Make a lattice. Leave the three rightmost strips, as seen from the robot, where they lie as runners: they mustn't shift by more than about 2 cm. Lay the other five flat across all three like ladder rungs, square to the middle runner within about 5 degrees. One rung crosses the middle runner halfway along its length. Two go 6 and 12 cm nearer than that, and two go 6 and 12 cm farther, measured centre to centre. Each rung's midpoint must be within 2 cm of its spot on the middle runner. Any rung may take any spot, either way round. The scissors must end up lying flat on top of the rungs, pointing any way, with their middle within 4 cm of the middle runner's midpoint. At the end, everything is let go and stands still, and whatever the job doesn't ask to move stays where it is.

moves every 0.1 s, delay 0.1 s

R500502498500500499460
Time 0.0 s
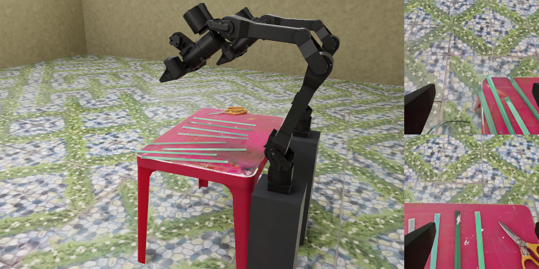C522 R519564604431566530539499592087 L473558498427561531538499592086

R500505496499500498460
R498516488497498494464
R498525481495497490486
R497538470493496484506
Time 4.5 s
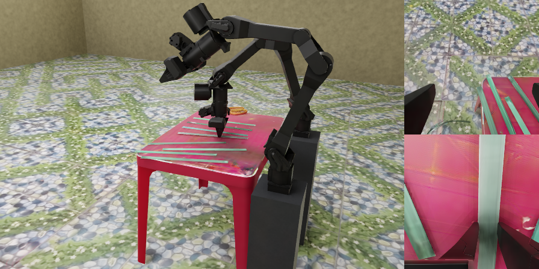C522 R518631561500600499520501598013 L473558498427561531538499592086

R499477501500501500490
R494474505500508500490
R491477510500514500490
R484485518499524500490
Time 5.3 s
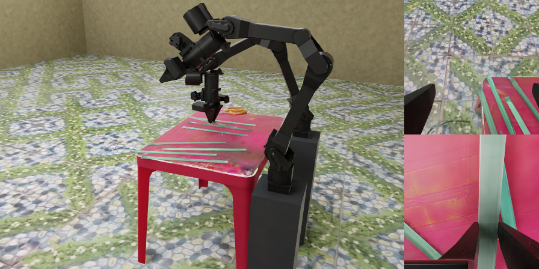C522 R508620571500600498565501576013 L473558498427561531538499592086

R475500527498538501490
R476500527498538501490
R476500528498538502490
R476501527498537502490
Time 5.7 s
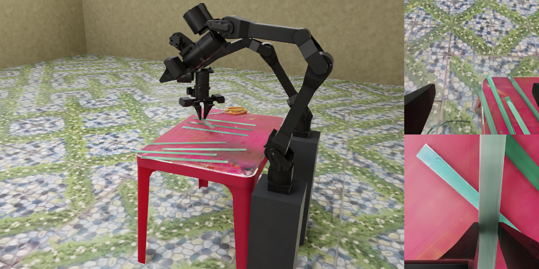C522 R498620582498600498595503532013 L473558498427561531538499592086

R475501527499538502490
R477505525500535502490
R480510522500531502490
R486514516500522501490
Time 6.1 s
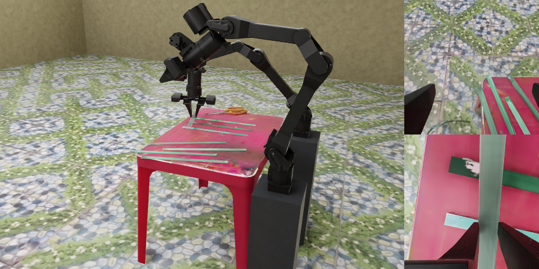C522 R489622592495600500598505482013 L473558498427561531538499592086

R490515511500515501490
R495515505500507501490
R498512502
R500509500
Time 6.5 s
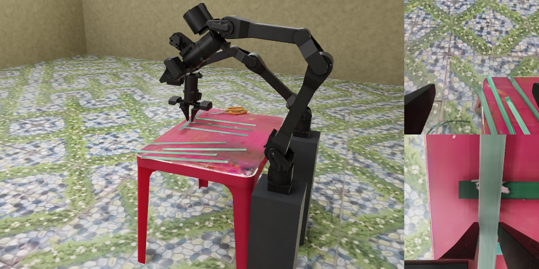C522 R485628596494600502593506465013 L473558498427561531538499592086

R500506500
R500503500500500500523
R500502500500500500523
R500501499500500500520
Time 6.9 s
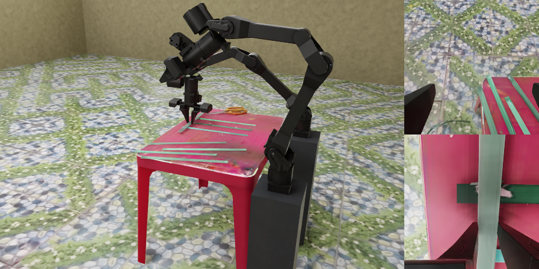C522 R485630596494600502593506465025 L473558498427561531538499592086

hold
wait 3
R500497500
R500493500
R500486499500499500500
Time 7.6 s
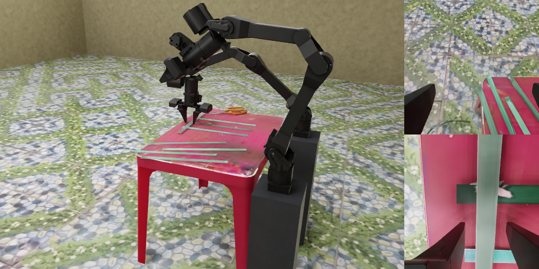C522 R486630596494600502593506465036 L473558498427561531538499592086

R500481499500498500500
R501479492500491499500
R502479486500485499500
R503482475500475499500
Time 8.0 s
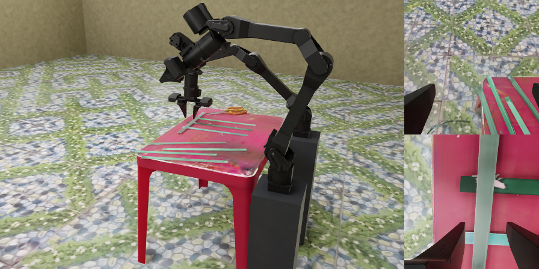C522 R486623594495600502596505472036 L473558498427561531538499592086

R504484470500468499500
R505492465501462498500
R506497463501460498500
R506500463501460498500
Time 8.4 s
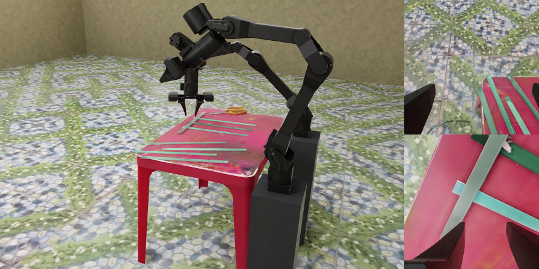C522 R487618582497600499599503517036 L473558498427561531538499592086

R505499462502460499500
R506500463502460499500
R506500463502460499500
R505500463502460499500
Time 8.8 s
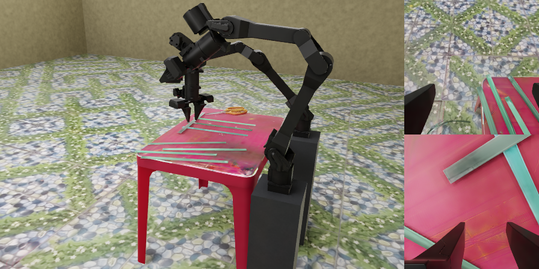C522 R490618567499600498574502567036 L473558498427561531538499592086

R505500463502460500500
R506500464502461500500
R506500465502462500500
R504500471502468501500
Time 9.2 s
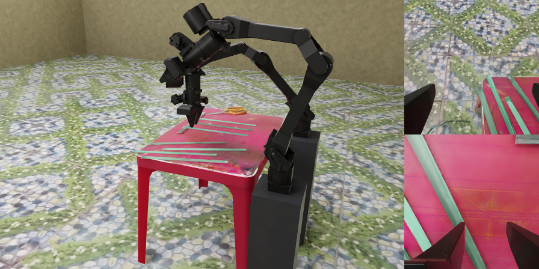C522 R492618553500600498528501596036 L473558498427561531538499592086

R503499477502475501500
R502499487501486500500
R501499493500492500500
hold
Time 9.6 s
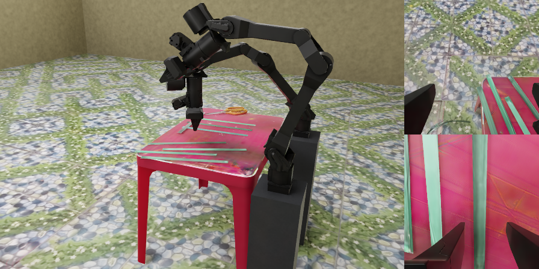C522 R493617545500600500498500600036 L473558498427561531538499592086

hold
hold
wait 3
R500505500
R499508499
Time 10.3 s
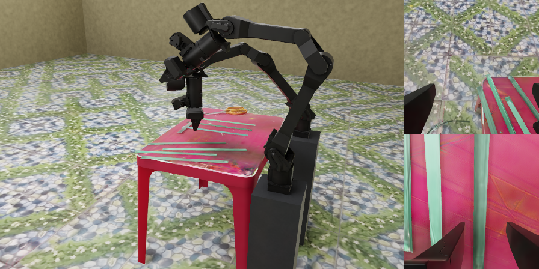C522 R493618545500600499497501600036 L473558498427561531538499592086

R499515500
R499520500
R499523500
R499524500
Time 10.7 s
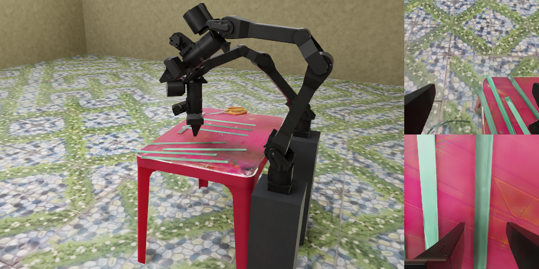C522 R493624545500600499496501600036 L473558498427561531538499592086

R499521501
R500518500
R500511500
R499506500
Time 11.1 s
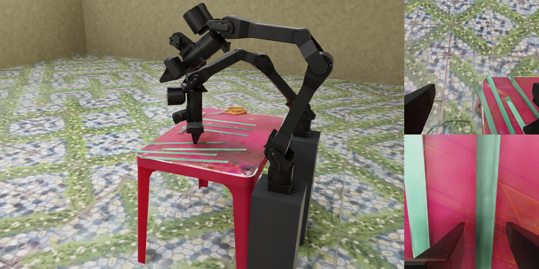C522 R493631545500600499496501600036 L473558498427561531538499592086

R500503501
hold
hold
hold
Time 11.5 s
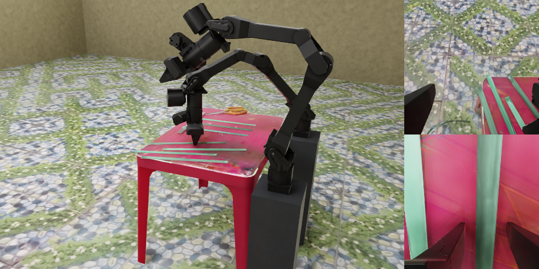C522 R493632545500600499496501600036 L473558498427561531538499592086

R501500500
R501498500
R500498500500500500464
R500499500500500500464
R499499500500500500480
R499499500500500500488
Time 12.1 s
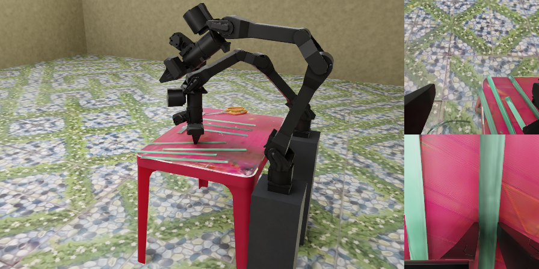C522 R493632545500600499496501600013 L473558498427561531538499592086

R499498500500500501488
R499498499500500501488
R500497500
R499494499
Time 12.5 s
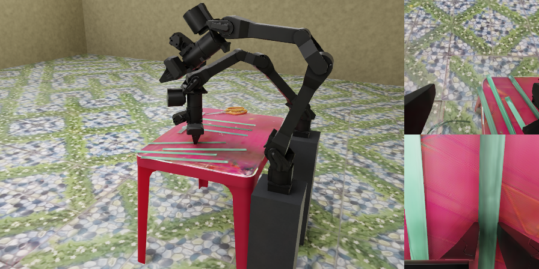C522 R493632545500600499496501600013 L473558498427561531538499592086

R500488501500501500490
R501483502500502500490
R505481507500510500490
R510484511500516500490
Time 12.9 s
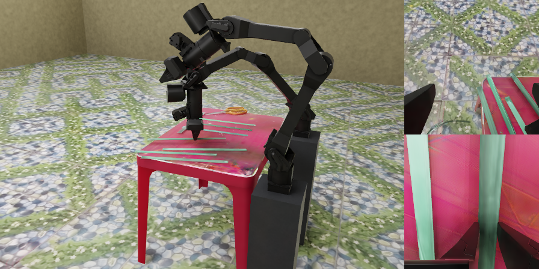C522 R493627545500600499499501600013 L473558498427561531538499592086

R517490518499527499490
R523495522499535499490
R526498527499542499490
R527500527499543500490
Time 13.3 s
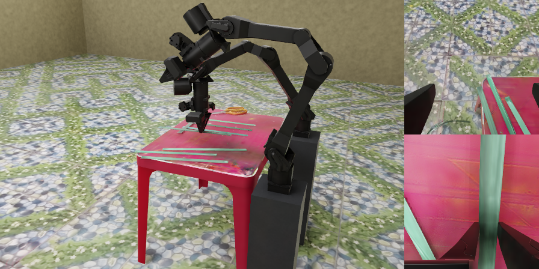C522 R501623552501600500538500593013 L473558498427561531538499592086

R528500528499543500490
R528500528499543500490
R528500528499544500490
R527500528499544500490
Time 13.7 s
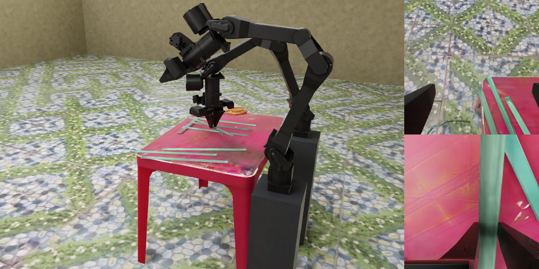C522 R512622563501600500583499555013 L473558498427561531538499592086

R528501528499543500490
R528501528499543501490
R525506525499540501490
R522510523499536501490
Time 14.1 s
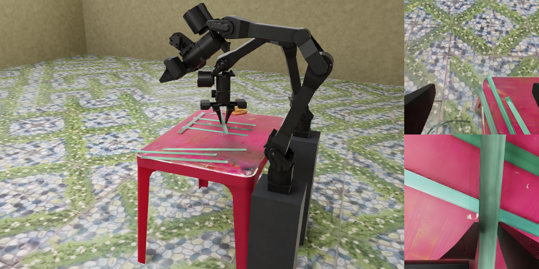C522 R522622574501600500600499498013 L473558498427561531538499592086

R516513516500525501490
R512515511500517500490
R505514505500508500490
R502513503500503500490
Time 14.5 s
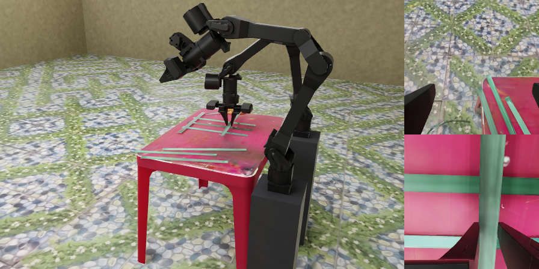C522 R528627579500600500594500466013 L473558498427561531538499592086

R500509500
R500506500
R501503500500500500523
R501502500500501500523
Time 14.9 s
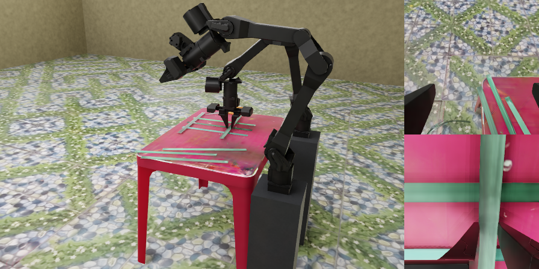C522 R528631580500600500594500465013 L473558498427561531538499592086

R501501500500500500520
hold
hold
hold
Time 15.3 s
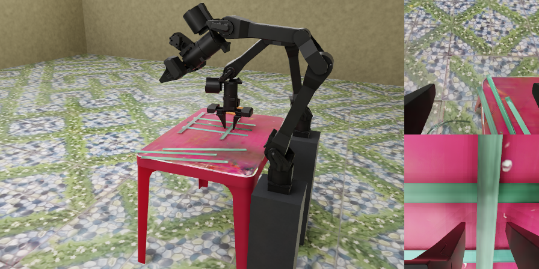C522 R529631579500600500594500465035 L473558498427561531538499592086

hold
R500497500 L502503501500500499460
R500493500 L503505503499499499460
R500485502500501500507 L510517509498497496463
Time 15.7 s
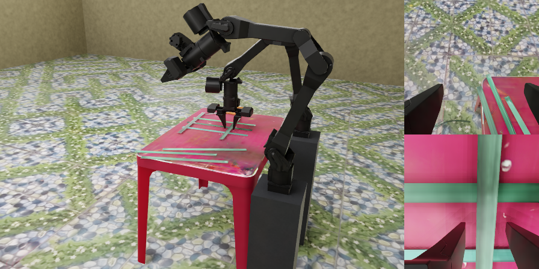C522 R529630579500600500594500465035 L473558498428562530538499592061

R499480503500502500507 L516527515497495493484
R498476516500507500505 L524542522496492489505
R497476527500512500500 L529550526496491487500
R496478546500520501500 L533556529496490485500
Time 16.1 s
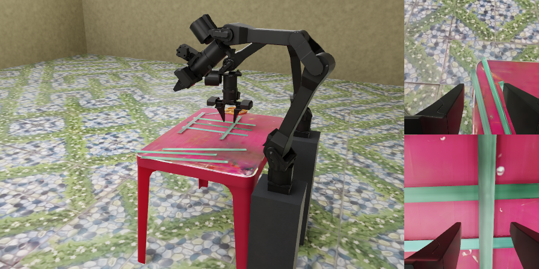C522 R528622583500600500591500459042 L481570505432570522531500595034

R495482558499526501500 L533557529496489485500
R494489569499530501500 L534557530496490485500
R494494572500532500500 L534556530497490485500
R494498571500532500500 L534555530498490485500
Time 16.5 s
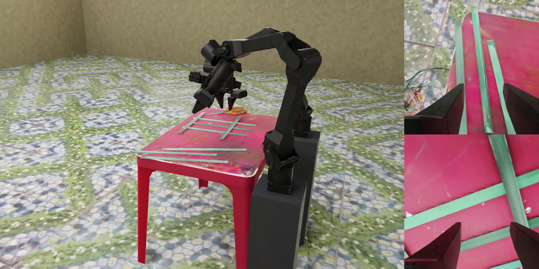C522 R525616607499600500571500429042 L494593517446584509517500598034

R494499569500531501500 L533554529498490485500
R495501557499525501500 L527544524498492487500
R496500546500520500500 L521535519499494490500
R497500526500512500500 L513521512500496494500
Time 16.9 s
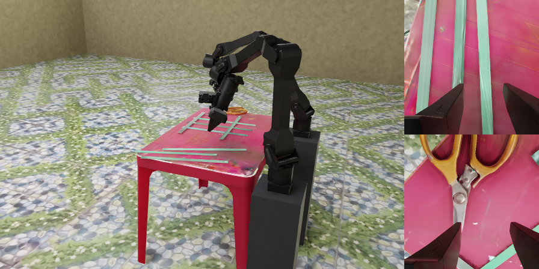C522 R523617632499600501538501408042 L506612528462593501505501600034

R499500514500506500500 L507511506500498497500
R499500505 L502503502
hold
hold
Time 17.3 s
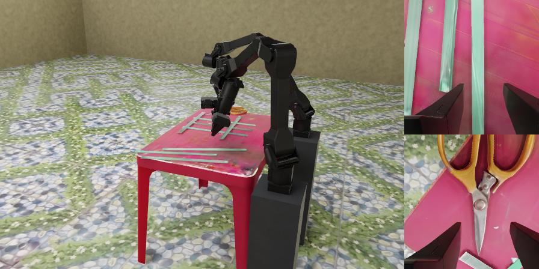C522 R523617637500600500530500405042 L509616530466594500502501600034

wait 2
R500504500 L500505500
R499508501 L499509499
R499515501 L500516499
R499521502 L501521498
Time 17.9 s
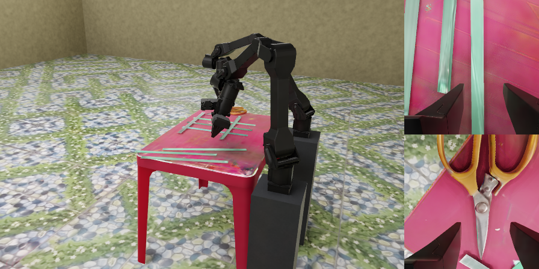C522 R522619638500600500530500405042 L509619530466594500502501600034

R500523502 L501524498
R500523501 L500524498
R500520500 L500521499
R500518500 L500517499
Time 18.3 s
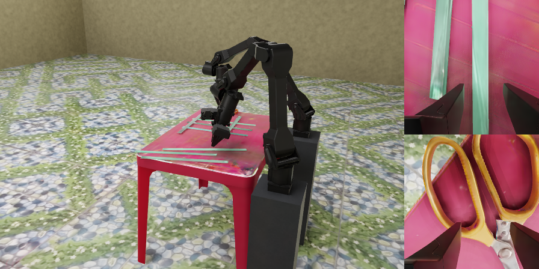C522 R522628638500600500530500405042 L509628530466594500502501600034

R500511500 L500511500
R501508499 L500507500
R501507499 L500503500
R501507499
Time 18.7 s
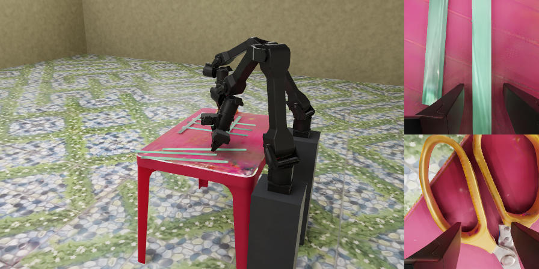C522 R522629638499600501530501405042 L509631530466594500502500600034

R501507499
R500507499
R501507499
R501506499
R501507499
R501507499 L501502499
R501503499
R501499499
R500493499
R499486499
R496483496500495500500
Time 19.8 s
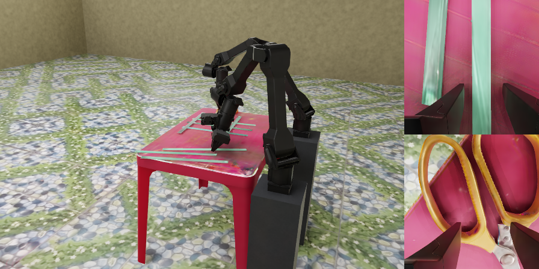C522 R522628638500600500530500405042 L509631530466594500502500600034

R494482493500491500500
R490489489500485500500
R487494486501482500500
R486502485501481500500
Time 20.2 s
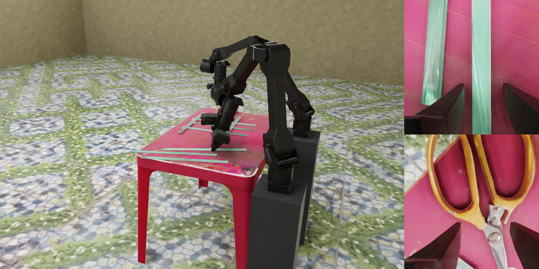C522 R520623635500600500544500410042 L509631530466594500502500600034

R486506485501481499500
R491512489500486499500
R494517493500490500500
R497517498500496500500
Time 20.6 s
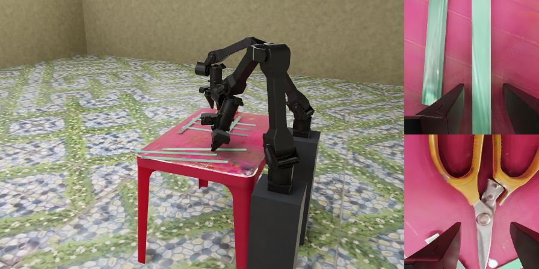C522 R515626630500600500563500422042 L509631530466594500502500600034

R499516499
R500511500
R500507500
R500503500
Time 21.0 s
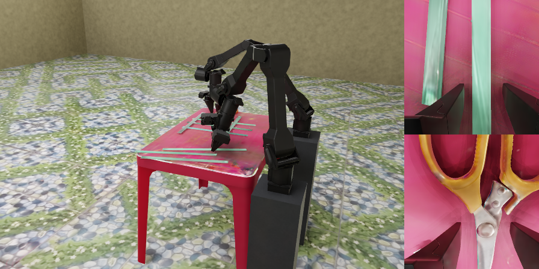C522 R515632629500600500565500424042 L509631530466594500502500600034

hold
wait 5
L500500499
L500498499
R499500499500500500460 L500498500499500500466
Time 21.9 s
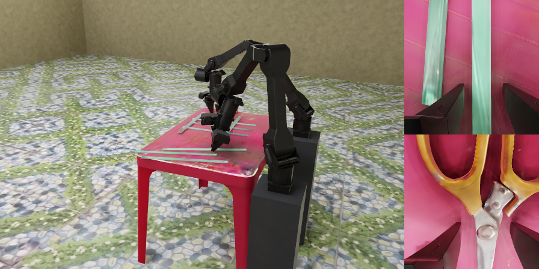C522 R515632629500600500565500424042 L509631530466594500502500600034

R500500500500500500460 L500499500500500500466
R499500499500500500473 L500500500500500500481
R500500501500500500479 L500501499500500500488
R500500500500500500479 L500500500500500500488
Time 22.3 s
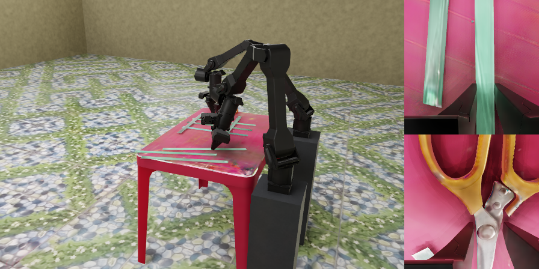C522 R515632629500600500565500424022 L509631530466594500502501600012

R500499500500500500479 L500500500500500500488
R500496500 L500496500
R500492500 L500494499
R500484500501499500490 L501486501
R500480501500498500490 L501479502500502500490
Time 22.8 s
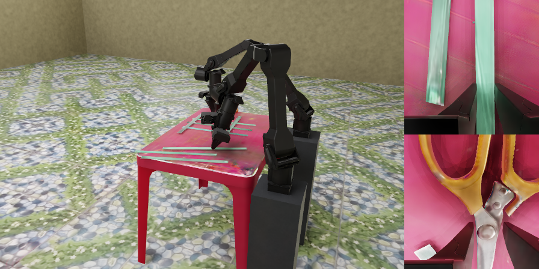C522 R515630629501600500565499424021 L509630530466594500502501600012

R500475502500492501490 L505477508500509500490
R502474502500486500490 L510480514500516500490
R504477503500477499490 L516487523500527500490
R505479504500470499490 L520493529500534500490
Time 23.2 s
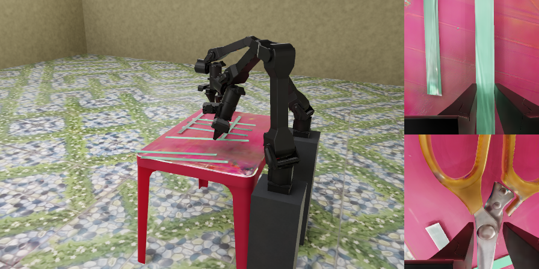C522 R515621630500600499575499434021 L511622533466594505518501598012

R506487505500465499490 L524497534500539500490
R505492506501463499490 L525498536500541500490
R506496506501463499490 L526500535500542501490
R506498506501463499490 L525500535500542501490
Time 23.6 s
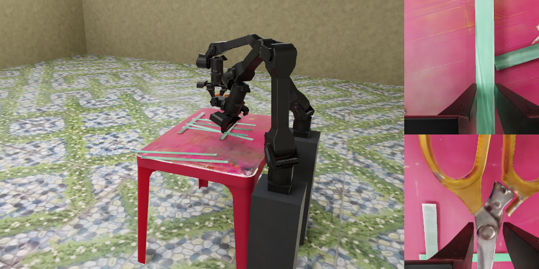C522 R517616632501600498597499476021 L521621547474594521566501575012

R506500505501463499490 L526500535500542500490
R506499506501463499490 L526500535500542500490
R506499506501463499490 L526501535501542500490
R506499506501462499490 L526501535501542500490
